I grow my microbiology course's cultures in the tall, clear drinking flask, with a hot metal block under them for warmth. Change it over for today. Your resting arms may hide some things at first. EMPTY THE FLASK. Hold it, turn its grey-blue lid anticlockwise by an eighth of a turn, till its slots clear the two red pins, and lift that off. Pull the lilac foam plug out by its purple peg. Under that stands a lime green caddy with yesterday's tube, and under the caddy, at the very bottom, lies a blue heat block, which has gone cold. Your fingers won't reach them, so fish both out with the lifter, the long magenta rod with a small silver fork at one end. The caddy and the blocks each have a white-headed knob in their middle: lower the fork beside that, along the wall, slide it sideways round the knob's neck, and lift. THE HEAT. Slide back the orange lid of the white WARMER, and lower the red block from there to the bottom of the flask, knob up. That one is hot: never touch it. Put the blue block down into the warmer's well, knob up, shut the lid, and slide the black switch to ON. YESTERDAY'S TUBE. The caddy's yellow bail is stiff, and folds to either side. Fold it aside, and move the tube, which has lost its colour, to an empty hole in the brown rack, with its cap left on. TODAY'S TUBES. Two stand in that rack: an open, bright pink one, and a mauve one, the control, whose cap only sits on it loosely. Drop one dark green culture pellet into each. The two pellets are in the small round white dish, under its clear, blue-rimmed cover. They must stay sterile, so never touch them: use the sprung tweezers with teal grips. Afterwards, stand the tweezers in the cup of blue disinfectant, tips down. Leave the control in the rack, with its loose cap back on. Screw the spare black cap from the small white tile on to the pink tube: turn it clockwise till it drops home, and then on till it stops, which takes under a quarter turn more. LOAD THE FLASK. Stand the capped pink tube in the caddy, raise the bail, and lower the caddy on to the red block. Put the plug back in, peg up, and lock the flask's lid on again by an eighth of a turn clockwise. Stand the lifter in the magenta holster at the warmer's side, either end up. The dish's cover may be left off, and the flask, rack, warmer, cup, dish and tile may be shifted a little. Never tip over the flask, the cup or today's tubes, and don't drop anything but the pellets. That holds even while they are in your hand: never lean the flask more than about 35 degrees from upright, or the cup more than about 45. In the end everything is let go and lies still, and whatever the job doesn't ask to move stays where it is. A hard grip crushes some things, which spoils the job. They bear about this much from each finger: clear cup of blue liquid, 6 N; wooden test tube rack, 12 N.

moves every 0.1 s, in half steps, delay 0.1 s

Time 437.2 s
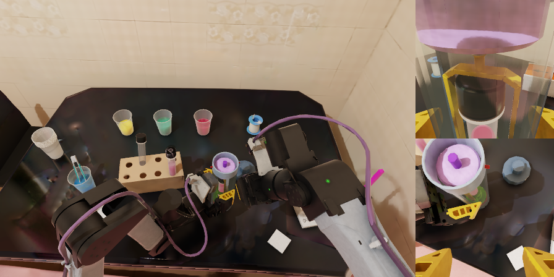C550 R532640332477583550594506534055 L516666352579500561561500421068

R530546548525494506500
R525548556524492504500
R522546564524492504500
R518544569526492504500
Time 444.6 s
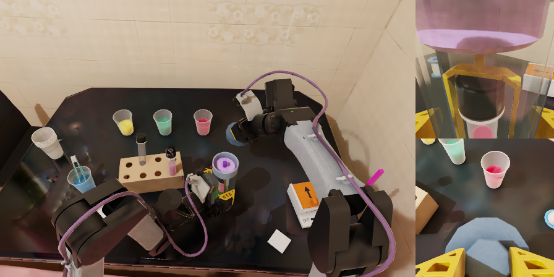C550 R524641384452568555576502565032 L516666352579500561561500421068

R457370403506478505490
R457376395511478507490
R466412387508478505490
R474442384505480506490
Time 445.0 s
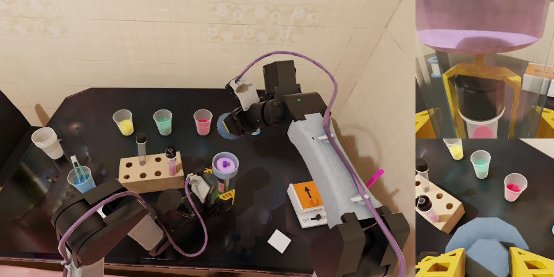C550 R516624372444564552569502572032 L516666352579500561561500421068

R483472391502482504490
R493502400500486502490
R499516416504488502490
R502516430508490501490
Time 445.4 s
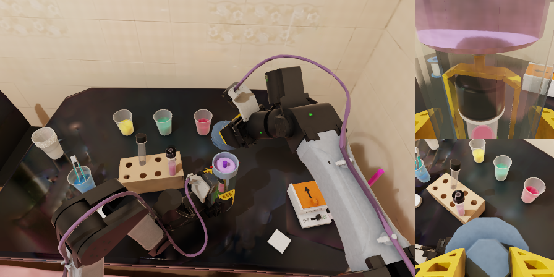C550 R514622358440564548565505576032 L516666352579500561561500421068

R502502454512492503490
R500496474516494503490
R499498484514494503490
R499506486512496503490
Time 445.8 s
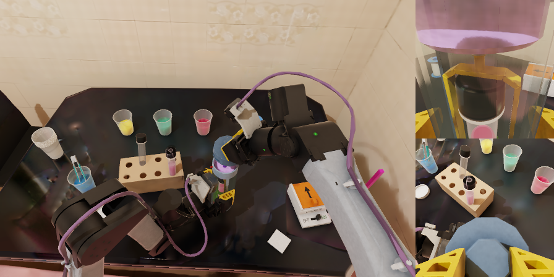C550 R515625352439564547564505577032 L516666352579500561561500421068

R499504488512496503490
R501500488514496503490
R499492490514496503490
R499492492514496503490
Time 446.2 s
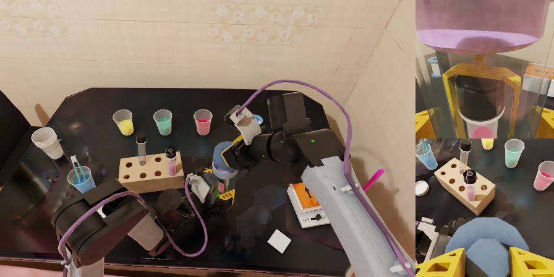C550 R515629351439564546563505577032 L516666352579500561561500421068

R497496494514496503490
R499494494512496503490
R499490494512496501490
R499484494514496501490
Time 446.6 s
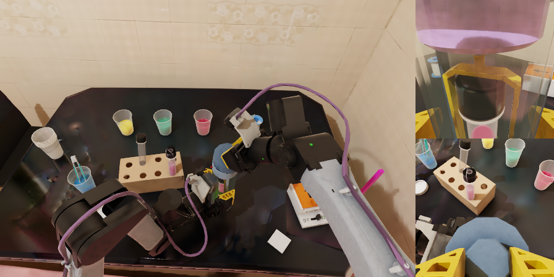C550 R515630351438564546563505577032 L516666352579500561561500421068

R499484494512496501490
R499484492512496501490
R499484492512496501490
R499486492510496501490
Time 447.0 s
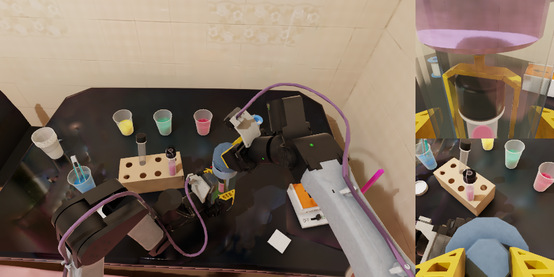C550 R515629351438562547563503578032 L516666352579500561561500421068

R500490496508498501490
hold
hold
hold
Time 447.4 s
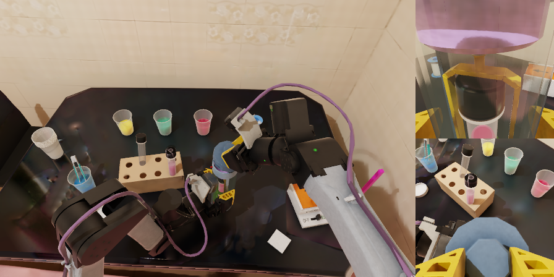C550 R515628351437560549562501579032 L516666352579500561561500421068

hold
hold
R504510502498496500490
R508518505498492500490
R504524504500490500490
